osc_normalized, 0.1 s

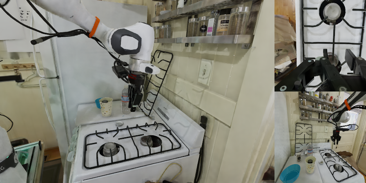R 507 -26 225, -15 2 -99, 17 99 0, 35. Camera 256 -550 508, 44 83 -34, 89 -46 2

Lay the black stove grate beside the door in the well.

[-0.008, -0.001, 0.012, 0.000, 0.000, 0.000, 0.19]
